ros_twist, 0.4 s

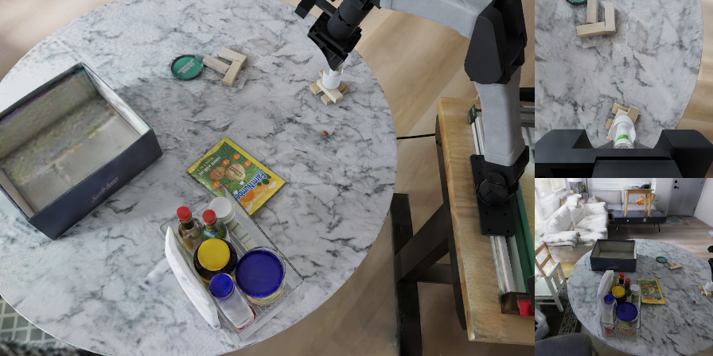R 358 -274 110, 30 -15 -94, -45 -89 0, 31. Camera 468 454 905, 4 -46 -89, -100 -7 -1

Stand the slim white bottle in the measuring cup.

twist: {linear: {x: 0.000, y: 0.002, z: -0.008}, angular: {x: 0.01, y: 0.01, z: 0.00}}
gripper: {position: 0.027}
